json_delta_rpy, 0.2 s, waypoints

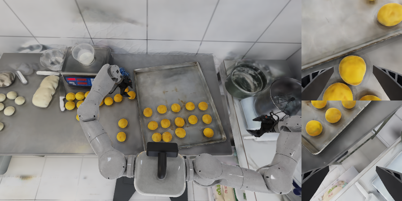R 284 -607 155, 27 34 -90, 79 -61 0, 88. L 526 220 77, -5 -40 -91, -99 14 -1, 84. Camera -14 49 1135, 41 1 -91, 5 -100 1

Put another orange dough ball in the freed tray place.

{"right": {"position": {"x": -0.2, "y": -0.3, "z": 0.0}, "rotation": {"roll": 0.0, "pitch": 0.0, "yaw": -0.1}, "grip": 1.00}, "left": {"position": {"x": 1.1, "y": -1.0, "z": -2.2}, "rotation": {"roll": -0.1, "pitch": 0.2, "yaw": 0.1}, "grip": 0.94}}
